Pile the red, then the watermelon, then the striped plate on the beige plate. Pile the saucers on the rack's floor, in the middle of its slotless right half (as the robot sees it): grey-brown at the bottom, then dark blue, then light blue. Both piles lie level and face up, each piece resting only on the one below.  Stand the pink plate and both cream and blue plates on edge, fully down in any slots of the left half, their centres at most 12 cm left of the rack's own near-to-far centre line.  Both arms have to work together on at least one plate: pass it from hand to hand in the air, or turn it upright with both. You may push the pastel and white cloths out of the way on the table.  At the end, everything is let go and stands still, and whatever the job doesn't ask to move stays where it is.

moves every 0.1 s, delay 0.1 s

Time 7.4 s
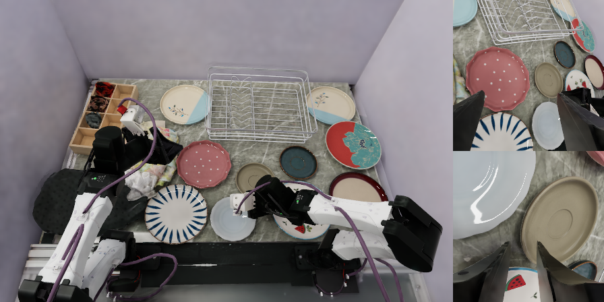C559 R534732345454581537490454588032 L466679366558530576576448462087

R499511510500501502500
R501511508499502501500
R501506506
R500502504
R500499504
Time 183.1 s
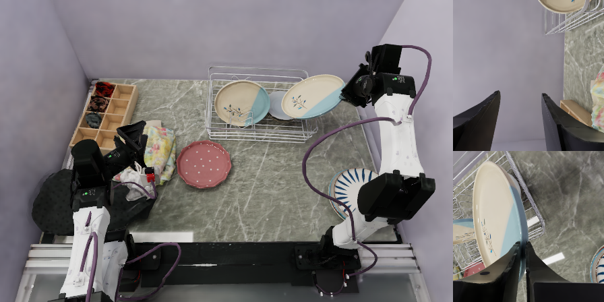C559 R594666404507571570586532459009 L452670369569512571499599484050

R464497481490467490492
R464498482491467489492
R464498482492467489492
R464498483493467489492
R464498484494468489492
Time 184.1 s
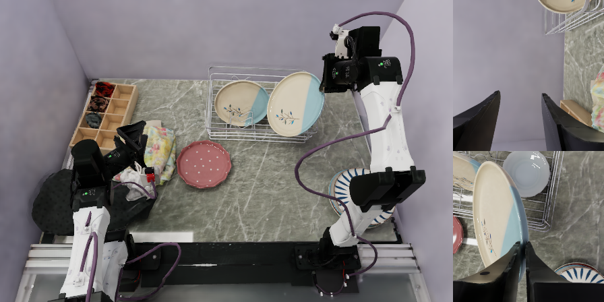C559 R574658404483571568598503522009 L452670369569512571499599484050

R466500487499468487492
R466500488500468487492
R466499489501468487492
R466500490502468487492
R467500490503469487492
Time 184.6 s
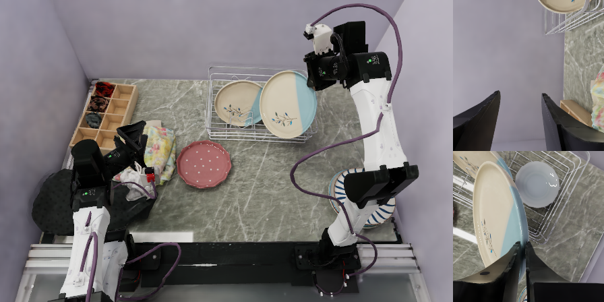C559 R563655406472569567585486550009 L452670369569512571499599484050

R466500491504469486492
R466498493505469487492
R465497496507469487492
R464497497508469487492
R463497499510469488492
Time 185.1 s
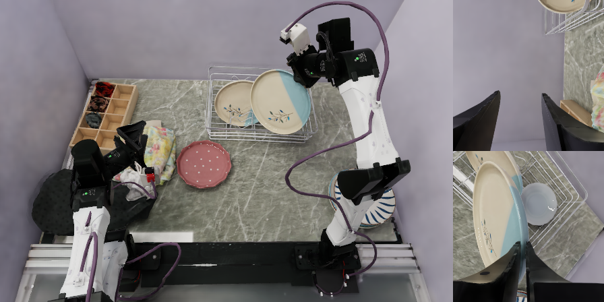C559 R553653408462567564564469571009 L452670369569512571499599484050

R461494501512469488492
R459492504514469490492
R458490506515470490492
R456489508517470492492
R455489509517471492492
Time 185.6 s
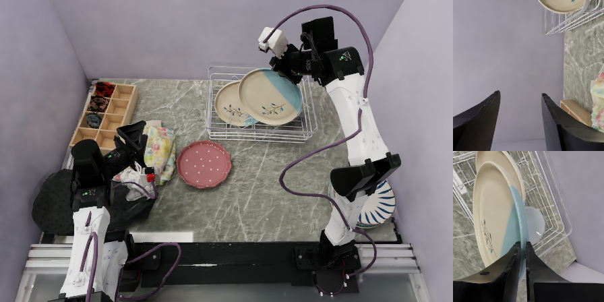C559 R540651412450562561537452579009 L452670369569512571499599484050

R457491509517473494492
R458492509516474495492
R463494508515477496492
R466495507513480496492
R472500504510484497492
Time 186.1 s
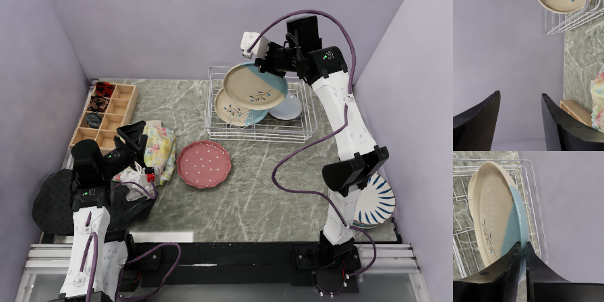C559 R529651418440556557517439577009 L452670369569512571499599484050

R477504502506487497492
R483503498504490498492
R487503496503491498492
R488504494502492498492
R489504493501492497492
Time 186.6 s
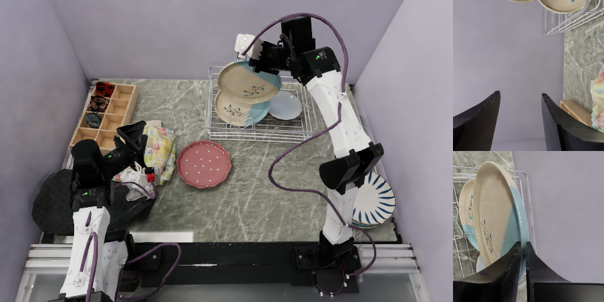C559 R526651421437553557513435575009 L452670369569512571499599484050

R490503492501493497492
R490501492501493498492
R491501492500494498492
R494502493500495499492
R498502495499497499492
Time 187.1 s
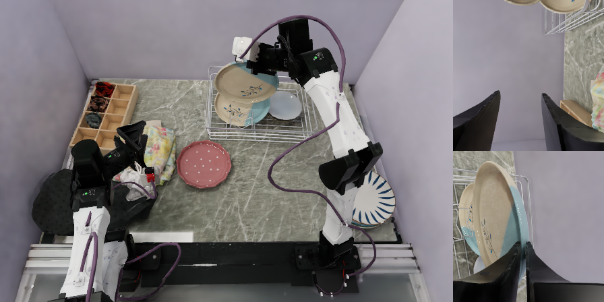C559 R523651419434553554508433574009 L452670369569512571499599484050

R501502497
R503503498
R503502499
R503500500
R502499501
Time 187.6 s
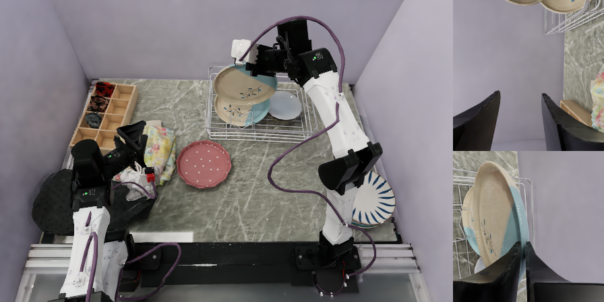C559 R522652418434554552506434575009 L452670369569512571499599484050

R502499501
R501498501
R501498502
R501498501
R501498501
R500498501
R500498501
R500498501
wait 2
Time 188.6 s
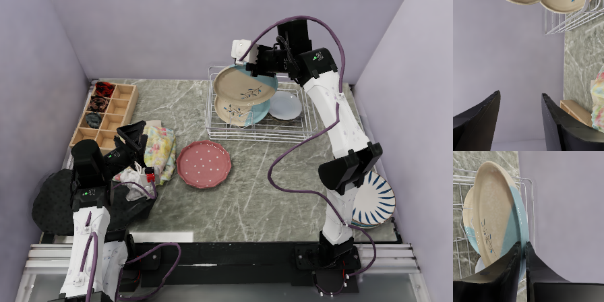C559 R522652418434554552506434575009 L452670369569512571499599484050

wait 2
R499507504498500500492
R499513508496500501492
R499521512495500501492
R500527513493500500492
R502526513494501500492
R503524513495501500492
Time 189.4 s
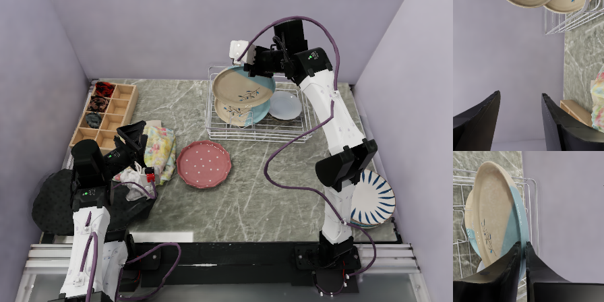C559 R521658422434557550505438578009 L452670369569512571499599484050

R504520509496501501492
R504517506496501501492
R503514504497500501492
R503511502497500501492
R502510501
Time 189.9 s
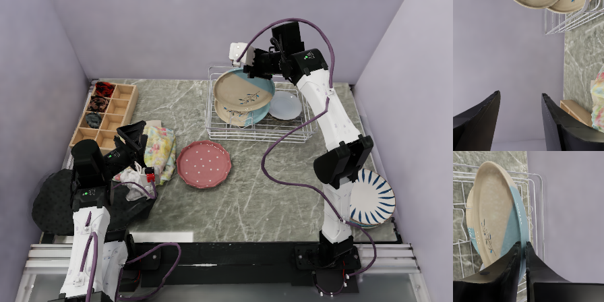C559 R522662424435558549506440580009 L452670369569512571499599484050

R502510501
R502510501
R503509500
R503507500
R502503500
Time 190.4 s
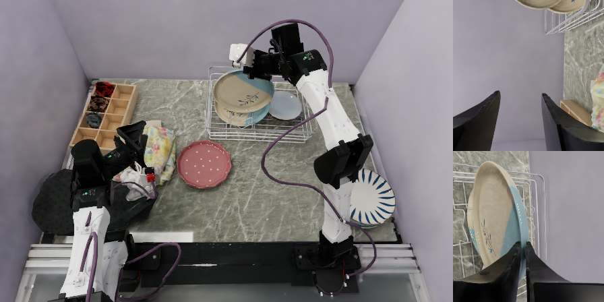C559 R522665424435559547506442581009 L452670369569512571499599484050

R501498499
R500495499
R499495498
R500496498
R500496499
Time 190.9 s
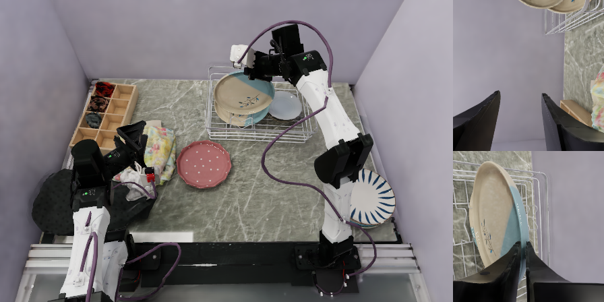C559 R523666424434559547506442581009 L452670369569512571499599484050

R500496499
R500496499
R500496499
R500496499
R499498499
R499500500502500501492
R499505499
R500510499500500501492
R500511497
R500508498500500501492
R500508499500500501492
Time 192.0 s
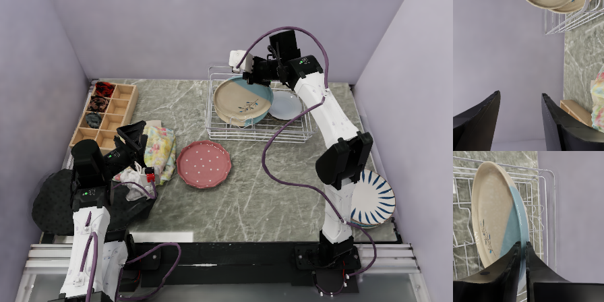C559 R522673424435561545506444583009 L452670369569512571499599484050

R500508499
R500510500499500502492
R501514499
R501514499498500501492
R502515499498500501492
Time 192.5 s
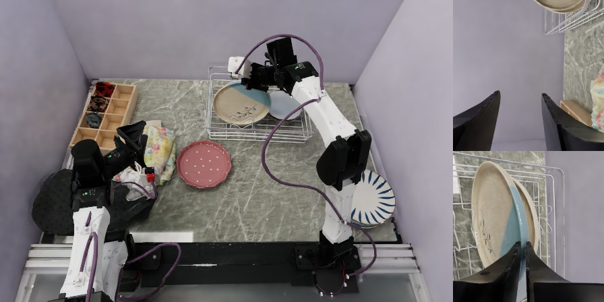C559 R522680425434562544506447584009 L452670369569512571499599484050

R502513499
R502514499498500501492
R503515498497500500492
R503512497497500500492
R503508498
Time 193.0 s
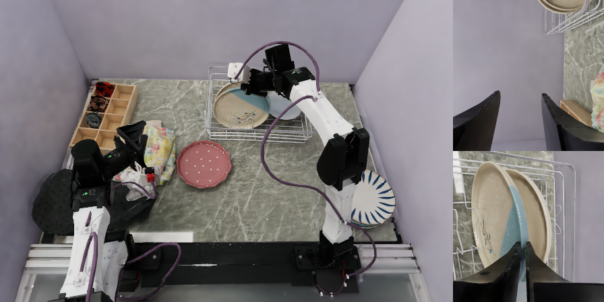C559 R522685425435563542506449586009 L452670369569512571499599484050

R502508497
R502506497
R502505497
R502505497
R502505496
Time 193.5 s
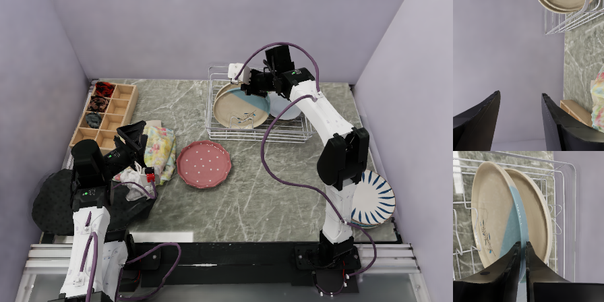C559 R522686425434563542506449586009 L452670369569512571499599484050

R502505496
R501505496
R500504495
R499503495
R499503495
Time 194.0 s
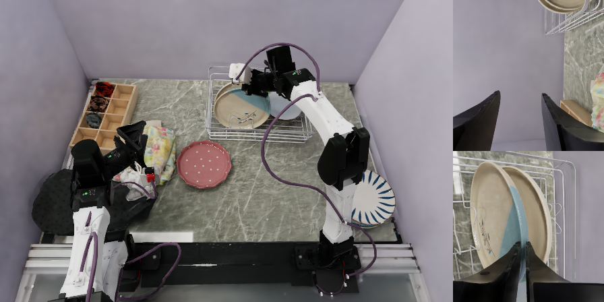C559 R523686425434562543507449585009 L452670369569512571499599484050

R499503495
R500503495
R500503496
R501503496
R501503497
R501503497
R501503498
R501502498
R501502499
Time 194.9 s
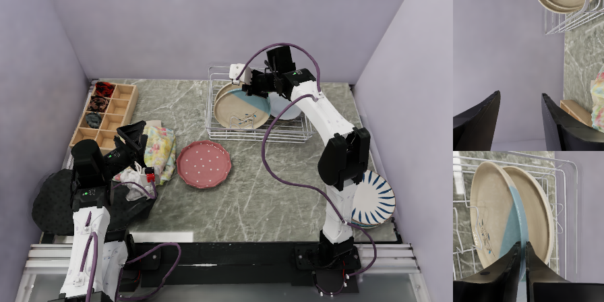C559 R523686425434563542506449586008 L452670369569512571499599484050

R501502499
R501502499
R501502500
R501502500
R501502500
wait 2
R501502500
R500502500499501500514
R500502499499501500509
R501501498499501500518
R501501498500500499508
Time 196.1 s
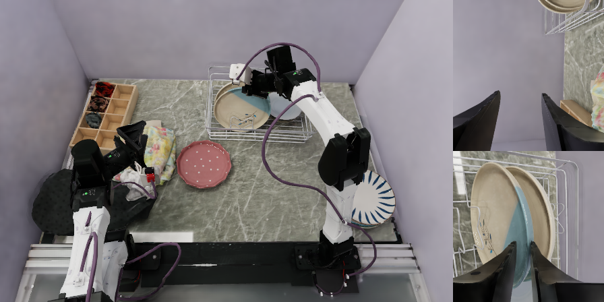C559 R523686424434563542507450586019 L452670369569512571499599484050

R502497494499500499509
R502493492
R504483485498501499505
R504472481498502500500
R503475474491513505500
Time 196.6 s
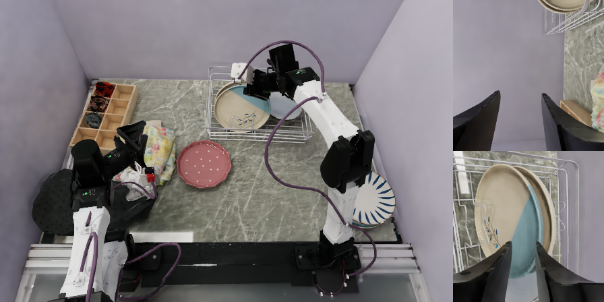C559 R525682420435564540507452587031 L452670369569512571499599484050

R501482470484523509500
R499499469477532513500
R499518472471538515500
R499533477470540515500
R498536483473540516500
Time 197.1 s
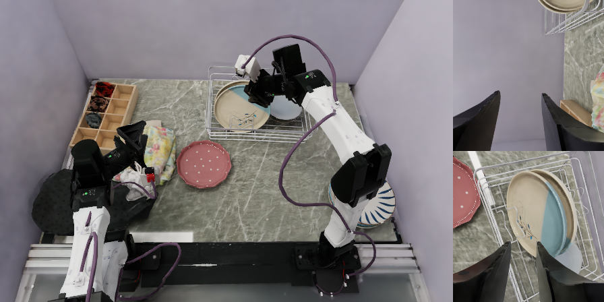C559 R524677405438565544540478589031 L452670369569512571499599484050

R497534484476540516500
R495528486480539517500
R494524488483539518500
R493525489484539518500
R493527489485540519500
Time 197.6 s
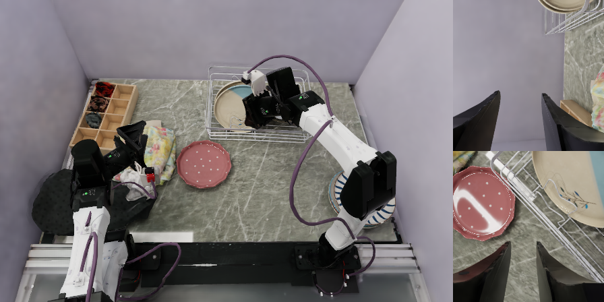C559 R524690392446570547575515565031 L452670369569512571499599484050

R493528490485540519500
R493529490486540520500
R493528492487540521500
R493529492488540522500
R492529491488539522500
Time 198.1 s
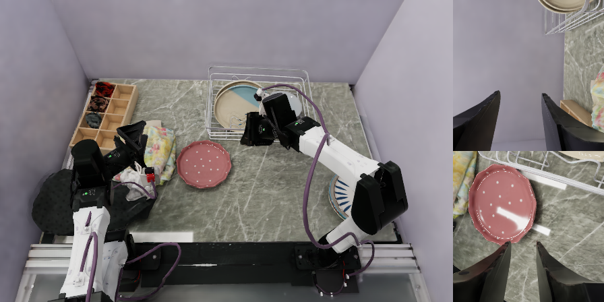C559 R523701382451571551587541526031 L452670369569512571499599484050

R492529492490537521500
R492529492491535520500
R493529494493530517500
R493527496495526514500
R493527500497519508500
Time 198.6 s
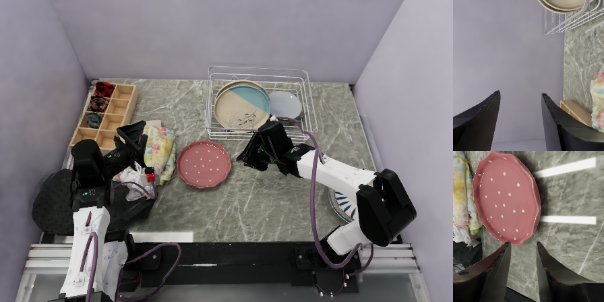C559 R520715370457572554578560482031 L452670369569512571499599484050

R493528501499512503500
R495521505501508501500
R498518508502506498500
R501517509502505497500
R502516509502504496500
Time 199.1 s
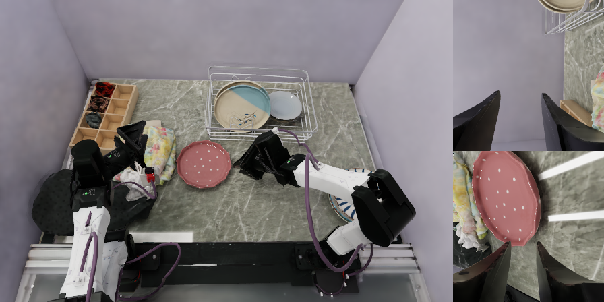C559 R518718368456571555572564474031 L452670369569512571499599484050

R502517508502503496500
R503517507502503495500
R503516506501502495500
R502509504501501497500
R501502503
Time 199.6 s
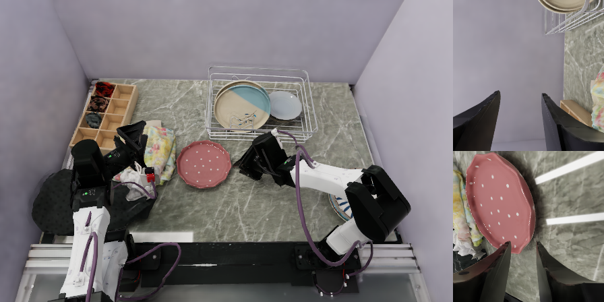C559 R519723370460572557573562472031 L452670369569512571499599484050

R500499502
hold
hold
hold
hold
